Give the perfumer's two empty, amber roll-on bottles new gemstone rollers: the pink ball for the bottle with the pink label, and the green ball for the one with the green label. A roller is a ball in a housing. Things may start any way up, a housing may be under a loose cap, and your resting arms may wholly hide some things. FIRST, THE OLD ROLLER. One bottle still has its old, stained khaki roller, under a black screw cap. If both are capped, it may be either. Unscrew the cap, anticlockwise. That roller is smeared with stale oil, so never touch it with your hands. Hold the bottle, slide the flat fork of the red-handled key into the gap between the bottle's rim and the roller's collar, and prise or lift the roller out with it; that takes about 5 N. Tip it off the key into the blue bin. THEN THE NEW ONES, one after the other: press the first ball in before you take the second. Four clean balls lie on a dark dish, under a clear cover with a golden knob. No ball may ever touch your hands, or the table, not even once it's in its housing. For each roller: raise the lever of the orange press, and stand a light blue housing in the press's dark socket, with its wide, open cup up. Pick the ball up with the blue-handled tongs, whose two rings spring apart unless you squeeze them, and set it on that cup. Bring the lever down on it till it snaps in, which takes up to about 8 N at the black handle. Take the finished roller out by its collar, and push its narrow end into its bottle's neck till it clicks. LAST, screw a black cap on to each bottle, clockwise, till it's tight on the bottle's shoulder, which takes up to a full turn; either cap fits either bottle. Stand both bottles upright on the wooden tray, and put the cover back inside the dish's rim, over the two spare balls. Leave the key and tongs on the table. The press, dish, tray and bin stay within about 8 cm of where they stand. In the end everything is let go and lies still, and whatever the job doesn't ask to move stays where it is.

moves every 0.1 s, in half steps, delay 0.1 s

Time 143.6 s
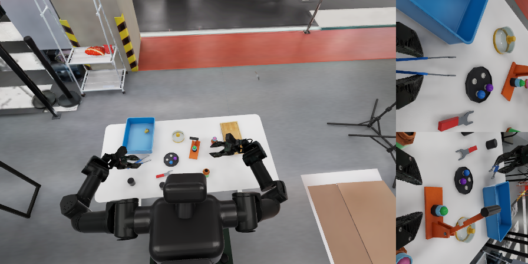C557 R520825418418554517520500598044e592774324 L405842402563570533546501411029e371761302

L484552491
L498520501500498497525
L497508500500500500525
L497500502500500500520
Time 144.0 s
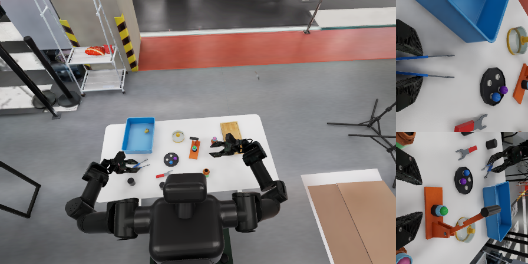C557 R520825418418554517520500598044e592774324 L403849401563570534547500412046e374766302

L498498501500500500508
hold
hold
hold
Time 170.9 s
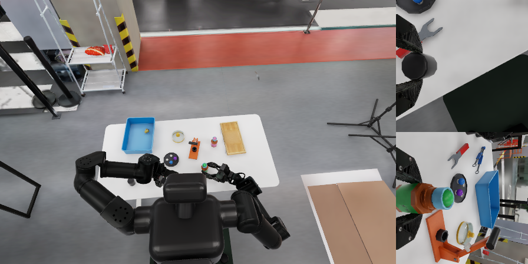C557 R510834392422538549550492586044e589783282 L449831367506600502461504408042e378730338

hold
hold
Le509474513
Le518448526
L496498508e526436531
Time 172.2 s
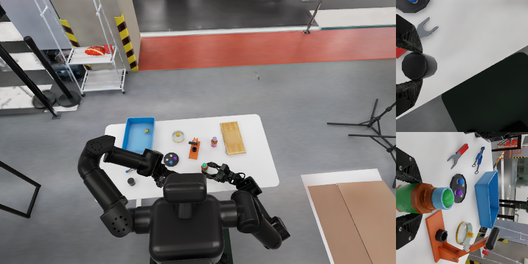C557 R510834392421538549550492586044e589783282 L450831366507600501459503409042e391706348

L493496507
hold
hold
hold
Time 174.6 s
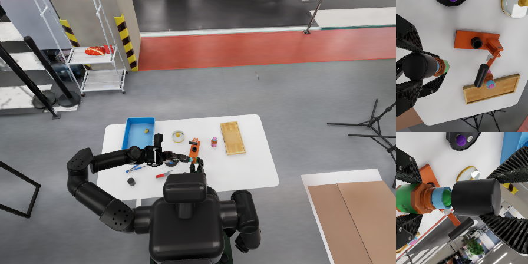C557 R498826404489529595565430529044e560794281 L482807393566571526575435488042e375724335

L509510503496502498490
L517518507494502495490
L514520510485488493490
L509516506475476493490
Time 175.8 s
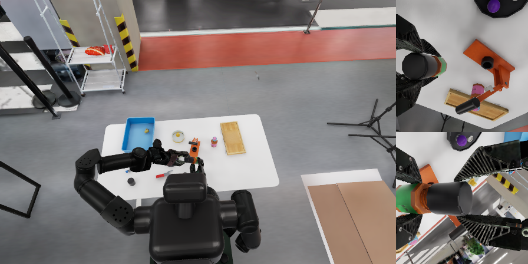C557 R498827404489529595565430529044e560794281 L489814396567570524555431546042e378732338

L512512504511512502490
L504506502535536512490
R493498500 L500504503553554519490
R493498500 L500502503560564524490
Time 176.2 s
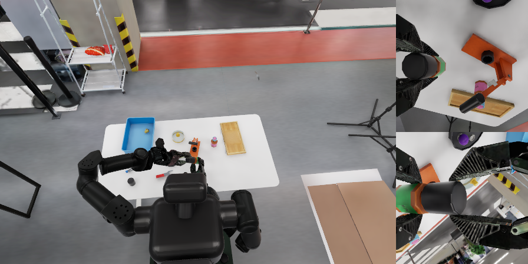C557 R499827404490529595565429529044e560794281 L491815396568569525567428518042e380735339

R493496500 L498504501562566525490
R494496499 L500502503563566524490
R494496499 L501502502563566524490
R494496499 L501502502563566524490
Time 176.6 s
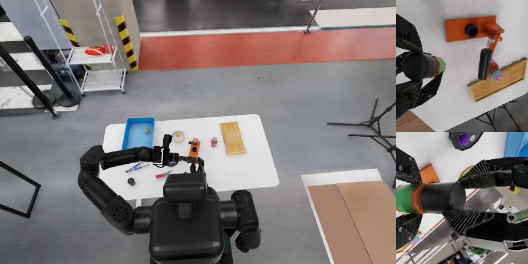C557 R499827404490529595565429529044e560794281 L491816396568570524571448452042e382730343

R494496499 L500502500548552520490
R493496500 L498502501535536515490
R494496499 L498502501517518507490
R494496499 L500502500504506502490
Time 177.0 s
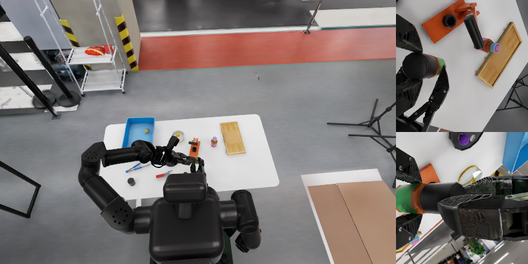C557 R499827404490529595565429529044e560794281 L490816397567570524558471424042e384726344

R494496499
R494496499
R494496499
R494496499
R494496499
R494496499
R494496499
R494496499
R494496499
R494496499
R494496499
R494496499 L500502500513514505490
R494496499 L500502500527528511490
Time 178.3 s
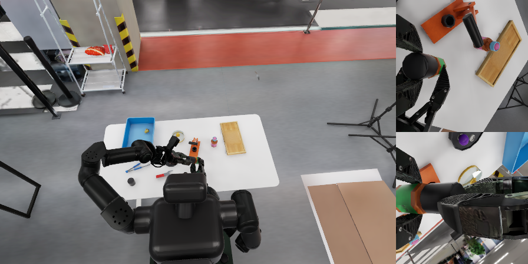C557 R499827404490529595565429529044e560794281 L490816397567570523555475420042e384725345

R494496499 L500502500546546517490
R494496499 L501502502559560522490
R494496499 L501500502563566524490
R494496499 L500500500563566524490
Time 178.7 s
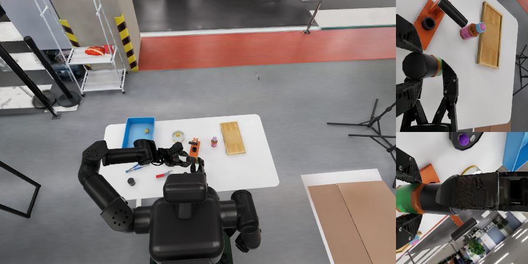C557 R499827404490529595565429529044e560794281 L491816397567571524518516403042e385722346

R494496499 L498500501563566524490
R494498499 L498500501563566524490
R494498499 L500500500563566524490
R494498499 L500500500563568524490
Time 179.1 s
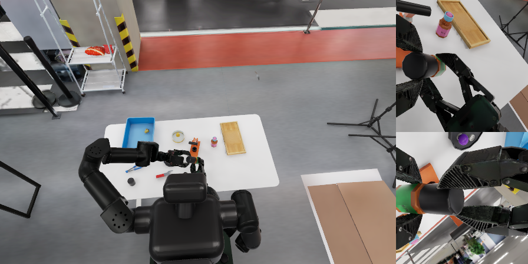C557 R499827404490529595565429528044e560794281 L491816397566571525468557424042e388717348

R496498498 L500502500563568524490
R496498498 L501500502565568523490
R496498498 L500500500563568524490
R494498499 L500500500563568524490
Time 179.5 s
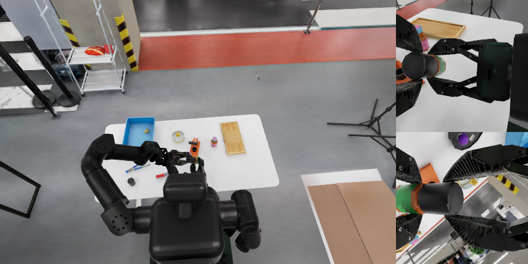C557 R499827404490529595565429529044e560794281 L491816397567570525432571482042e393711351

R494498499 L500500500563566524490e530470511
R496500498 L500500500563566524490e530472511
L502500499564566521490
L500500500565568523490
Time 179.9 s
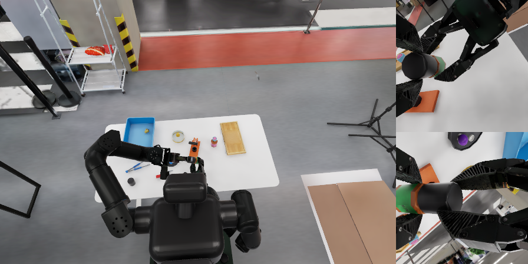C557 R499827404490529595565429528044e560794281 L491816397567570525429551549042e399705353

L499502498563566524490
L499502498563566524490
L500502497563568524490
L500502500565568523490
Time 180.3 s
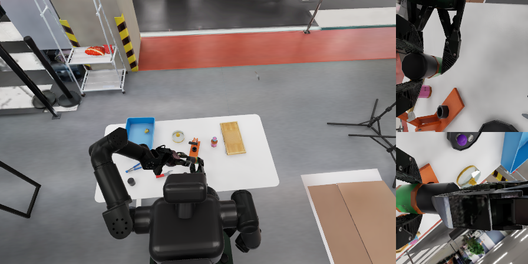C557 R499827404489529595565429529044e560794281 L492816397567570525460506591042e406700355

L500500500565568523490e518494505
L500500500563566524490e508496501
L501498502562566523490
R502498503 L504498502564568521490
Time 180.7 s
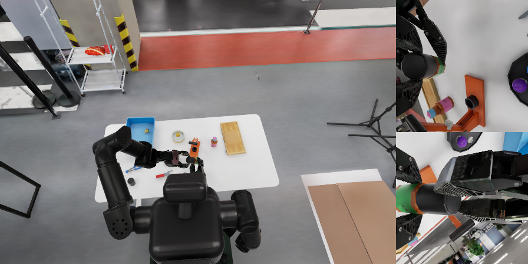C557 R498827404489529595565430529044e560794281 L491817396568570524510459591042e411698356

L501500502565568523490
L500500503563566524490e517486500
L500500503550552519490e496494498
L502498503535536512460
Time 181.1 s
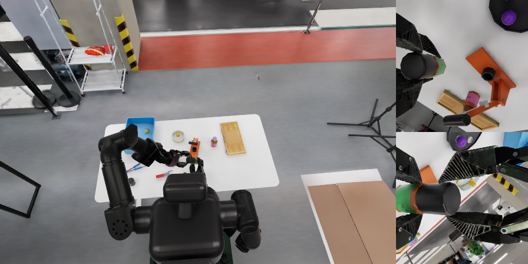C557 R498827404489529595565430529044e560794281 L491817397567570523552432552044e416696357

R506500501 L503498500518518505460
R503502500 L500498503507504503460e494500499
R503502500 Le489502498
hold
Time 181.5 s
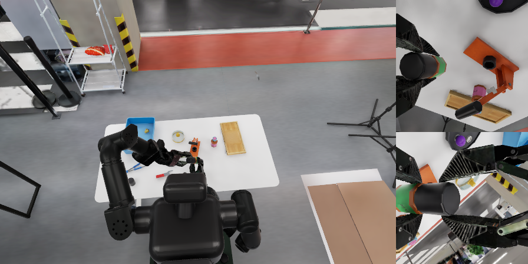C557 R498826404489529595565430529044e560794281 L492817396567570524558430542043e416695357

R504502499
R504502499
R503502500
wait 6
L498500501500500500523
L498500501500500500523
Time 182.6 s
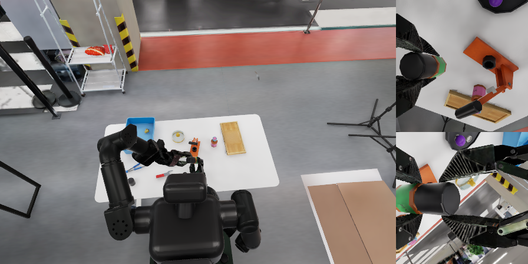C557 R498826404489529595565430529044e560794281 L492817397567570524558430542044e414696356

R502502499 L500500500500500500521e465516495
Re515500514 L500500497499500498511e459520494
Re519500516 L507496495
R496494501 L504500495
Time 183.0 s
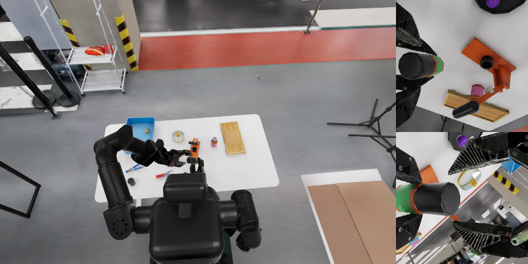C557 R499827404489529595565430529044e561794282 L492817397568569524557429542065e411698356

R497496500
Le475512496
Le475512496
Re516498516
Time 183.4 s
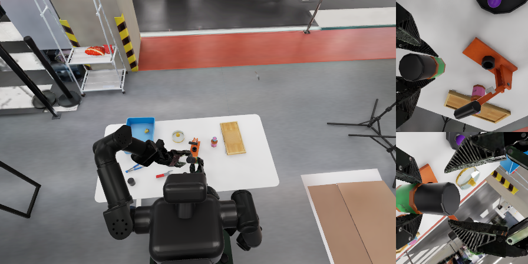C557 R498826404489529595565430529044e562794283 L491817397568569524557430542065e410698356

Re517498517 L502498499
L500500500
L500500503
R500502497
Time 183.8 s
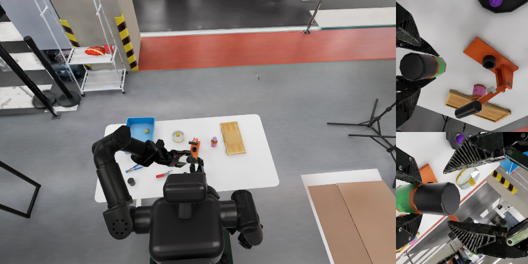C557 R498826404489529595565430529044e565794284 L492817396568569524557430542065e408698355

R523498494497500507490 L484484499
R545492491496502512490 L470470492
R591488508492506523490 L446448474491492501500
R617488521488508532490e569468466 L429434457481482501500
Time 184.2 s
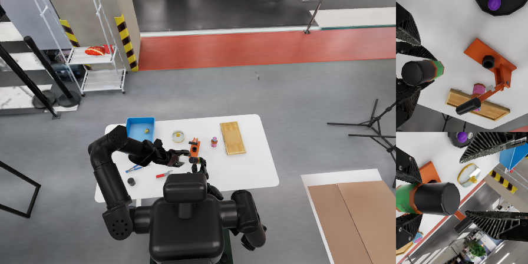C557 R504826403485532594572439532044e570792282 L486812394567570523557431545065e403694350

R641488553490512531490 L419434439463460499500
R637496570490512531490 L417444426447442501500
R633502586490512531490 L414456421440430501500e419454398
R630508592489512530490 L408462428438424502500e421466390
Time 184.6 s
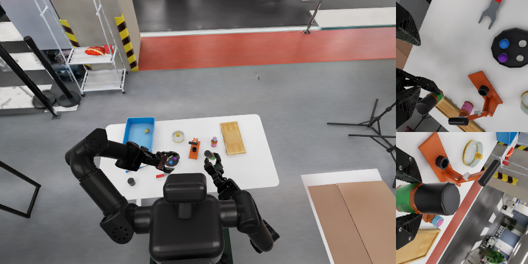C557 R528826415482536591587462532044e578789281 L469802380558579521531455584065e391682335

R622508602489512527490 L412474437440420501500
R613506609489514527490 L411482450445418502500
R603510616491512526490 L408496459447416505500e470484433
R595512619491512526490 L407502467449412507500e472496446
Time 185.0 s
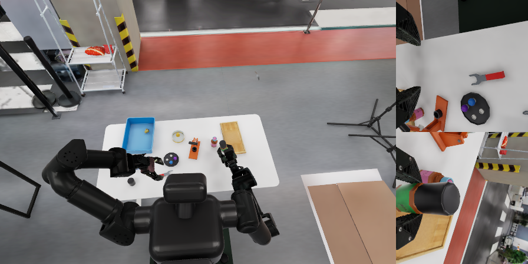C557 R549829434480541589594482529044e579789294 L450799369545588516473496596065e382677320

R587516625492512523490 L411508474453412506500
R575518628492510520490 L410512482458410510500
R554532602494508516490 L405520486462408512500
R537546574496506512490 L403524490465406512500e447556473
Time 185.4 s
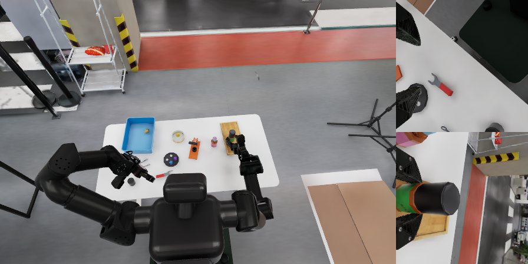C557 R564834457480543588597497523044e576788313 L432802363530595511419519556065e377679313

R514552534497502507490 L409532495468404510500e422598464
R506542513 L413538502471404511500
R501518504 L415552511474400511500
R500506503 L413562519478400513500e449620462
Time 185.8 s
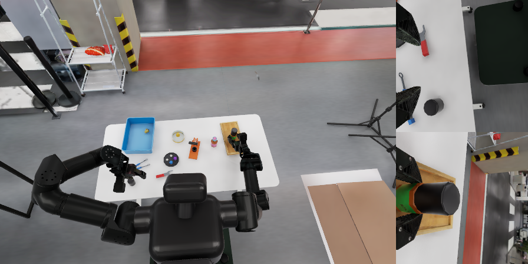C557 R565842461480543588597499523044e573787321 L412810364514599506402514485065e366695308

L419576527482402513500e474592487
L423582537486406515500
L442568528489432512500
L461550517494458509500e503530525
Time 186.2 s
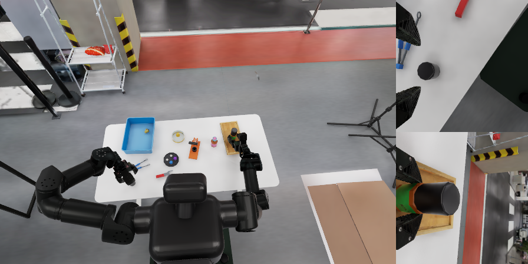C557 R565842461480543588597499523044e573787322 L397824370502600501430502429065e362710306

R500502500498500501517 L482526510498480504500e496536501
R500502500498500501517 L497512502498494501500
R502502499500500500515
R502504496499500498507 Le498508494
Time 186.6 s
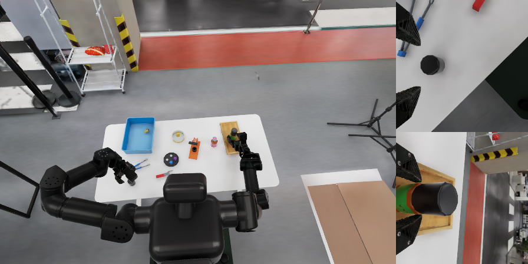C557 R565842462480543588597500523058e573787322 L395827371500600499436500424065e362713308

R502504496 Le497510492
hold
hold
hold
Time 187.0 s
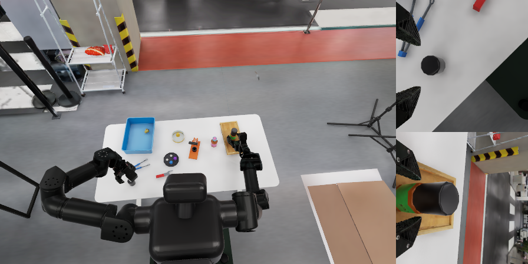C557 R565842461480543588597499523059e574787321 L395827371500600499436500423065e361714308

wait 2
R504490485
R507480468
R514454444
R518434424
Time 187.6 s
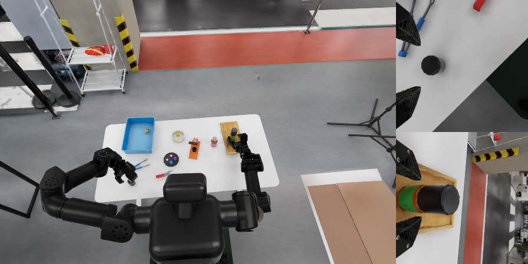C557 R566838455480544587597500523059e576788313 L395827371500600499436500423065e361714308

R496436407503510500510
R472452397503518500511
R427476392502528503509
R409486398505538504500
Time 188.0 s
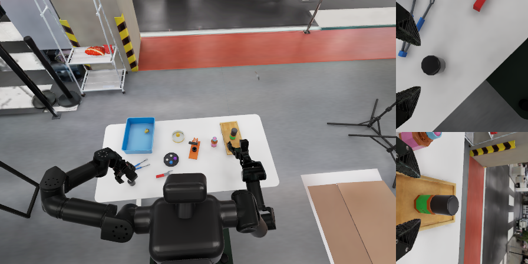C557 R564828437493542590600498508068e572791295 L395827371500600499436500423065e361714308

R371504424506546505500
R361518451505552504500e365522474
R351530504505548507500e386516546
R367542544505542504500
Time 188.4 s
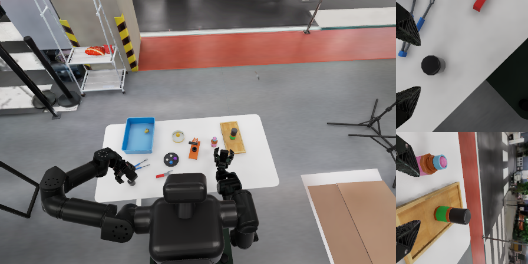C557 R541831426528539588596499470069e552796289 L395827371500600499436500423065e361714308

R403534560504526502500
R437524556502514499500e485492605
R475510534502506499500e501494560
R487498516
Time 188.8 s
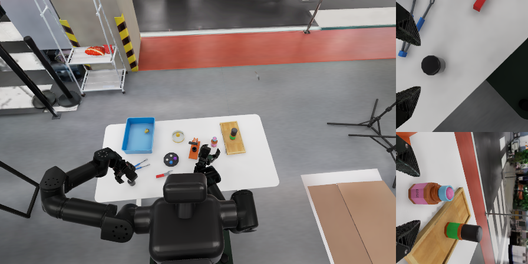C557 R528836435540537584590501457069e544796304 L395827371500600499436500423065e361714308

hold
hold
hold
R505514514
R509528523
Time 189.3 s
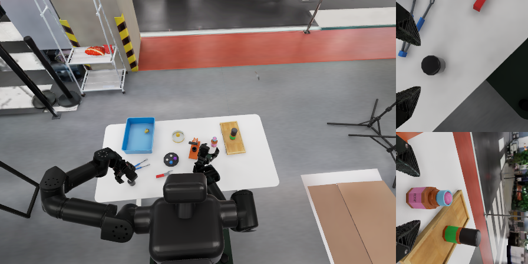C557 R528837436539537584591501458069e544795308 L395827371500600499436500423065e361714308

R519536538
R522536548e516486562
R524526549e523484564
R522512546
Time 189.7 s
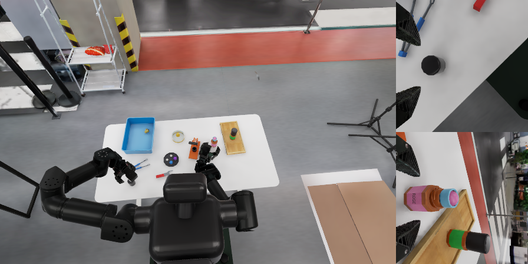C557 R532844444539538584590501457069e545794315 L395827371500600499436500423065e361714308

R508506526500498497460
R502502510500500500460
R500500503500500500460e516494516
R498498501500500500460e516496513
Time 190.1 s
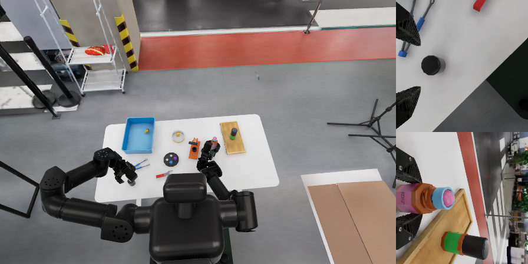C557 R533845447539538584590501457044e546792320 L395827371500600499436500423065e361714308

R500498503500498497460
R497500502500500500460
R502502499500502503460
hold
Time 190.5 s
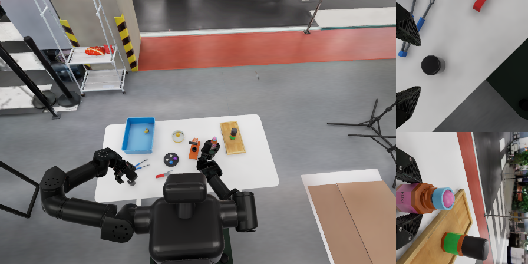C557 R533845447539537584591500458044e547792321 L395827371500600499436500423065e361714308

hold
hold
hold
hold
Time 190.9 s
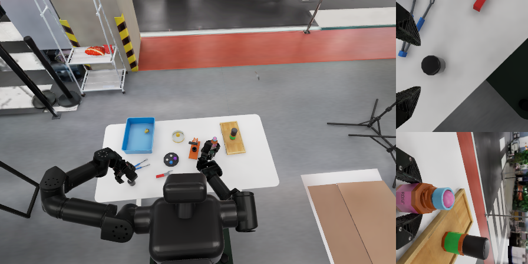C557 R533845447539538584590501457044e548792321 L395827371500600499436500423065e362714309

L500520500
L500540500
L500562497
L499572496e514518541
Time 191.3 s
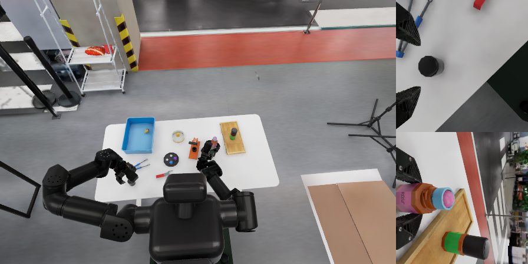C557 R533845447539538584590501457044e548792321 L395834372500600501436501423065e363715312

L500566493e512522535
L501556494
L500532497500500500460
L498512497500500500460
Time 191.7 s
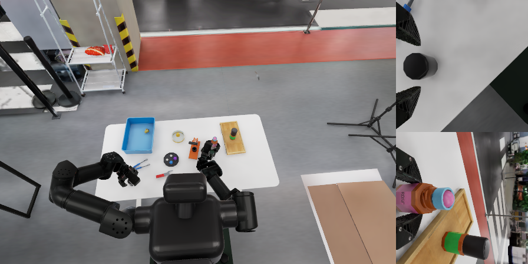C557 R533845447539538584590501457044e548792321 L395845371500600500436500423060e365718318

L498502501500500500460
L500500500500500500460
L500500500500500500460
L500500500500500500460
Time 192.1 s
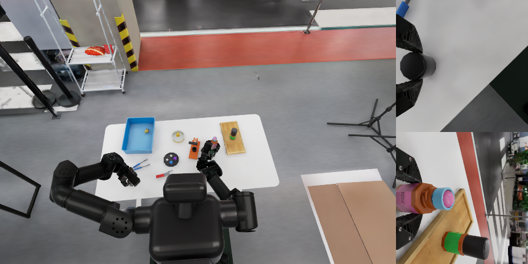C557 R533845447539538584590501457044e548792321 L395845371500600500436500423042e365718318

R498482501 L500482500
R500464500 L500462500
R493440476500492493490 L524438517504482495490
R491428448499488488490e582502470 L546424531508466490490
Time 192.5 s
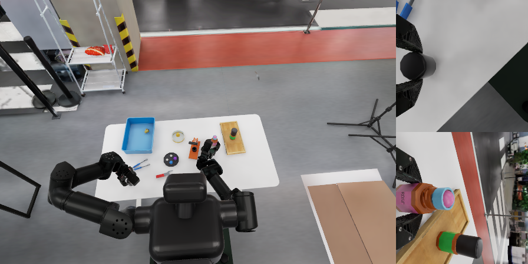C557 R533838446539537584591499459044e553792319 L396839371501600499440500420042e364717316

R475440412499478481490e599500453 L584432551511440480490
R462454393499468474490 L610450560513420474490
R446474374499460467490 L627460553508410470490
R438474375501456460490 L625462542504416468490
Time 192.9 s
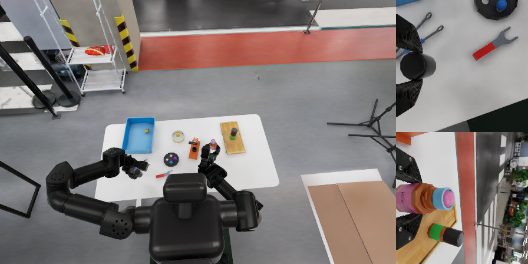C557 R528827427529531591595482476044e569791311 L414828382515598511493512401042e364717316

R457490420500472476490 L585472528502446479490
R444494430504466471490 L579474523501452477490
R463492457506474477490 L564482514498458480490
R440498435505462469490 L575476523497452475490
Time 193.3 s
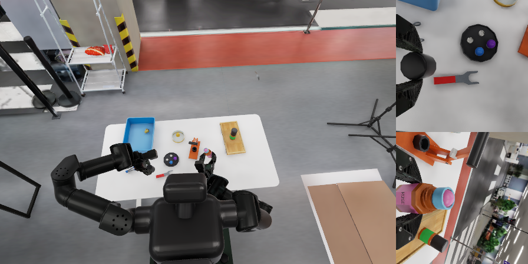C557 R518825413513524596593463497044e580788306 L431823386525595519534510406042e367719323

R461492459507474478490e519492489 L560480519497456478490
R430506463511464470490e509494506 L576474522494446470490
R452504487510476479490 L559480515493456476490
R432514479513464469490 L581474522492444467490
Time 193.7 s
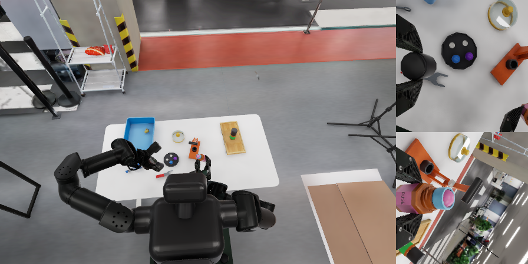C557 R507824406495516599583446513044e583786307 L445819389534590526565497424042e369722326

R436508499517466471490 L610464521484422453490
R441522510513472476490 L628464516477414443490
R471510515506488488490 L624466504473420441490
R490504507 L625468486469424438490
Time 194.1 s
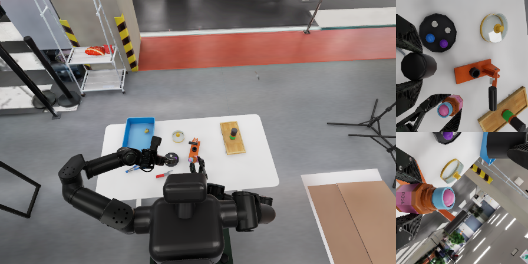C557 R496826407479509597570432522044e583785312 L468811394548579539588459475042e370729327

L596478480476446451490
L572486474482466464490
L537492486489482481490
L516498489495496493490
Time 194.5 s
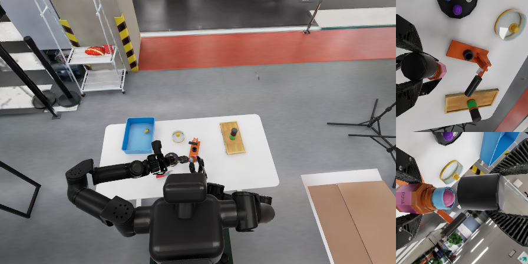C557 R496826407479510597570432522044e582786312 L483807391555571544576436507042e371736328

hold
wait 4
L507506507500498497490
L513516515499498496490
L514520512489486491490
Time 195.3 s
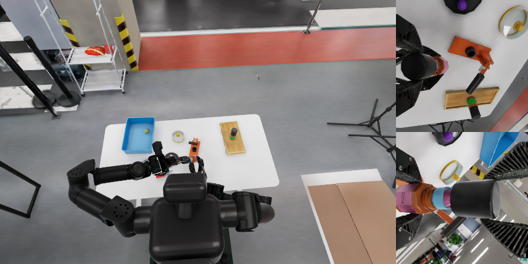C557 R496826407479510597570432522044e582786312 L484808392556569545575434508042e372738329

L508518509480474485490
L511516505476472483490
L512514504475472481490
R497494500 L513512505476472480490
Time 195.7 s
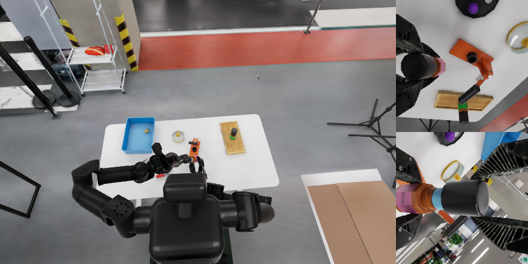C557 R497827407480510597569431522044e582786312 L486811394556570545563429533042e374741330

R493492497 L513512505477472482490
R489490495 L515512504477472482490
R489490495 L515512504477474482490
L515514507484480487490
